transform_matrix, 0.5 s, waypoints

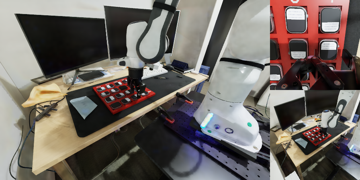R 352 124 38, 0 0 -100, -99 14 0, 55. Camera -3 475 368, 61 -60 -52, -70 -72 1
matrix: -0.138 -0.990 0.001 0.352 -0.990 0.138 -0.002 0.124 0.002 -0.001 -1.000 0.038; gripper: 0.055

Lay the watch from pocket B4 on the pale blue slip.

matrix: -0.123 -0.992 -0.001 0.354 -0.992 0.123 -0.001 0.119 0.002 0.001 -1.000 0.028; gripper: 0.056
